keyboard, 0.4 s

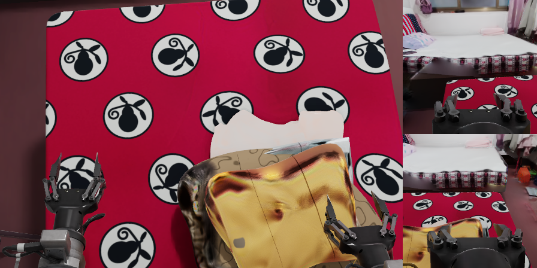R 266 1089 281, -9 48 87, 99 1 10, 79. L -233 1133 368, 0 32 95, 100 0 0, 67. Camera 1356, 0 94 35, 100 0 0

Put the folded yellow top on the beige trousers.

R> d10 r5 i1 q1 L> x1
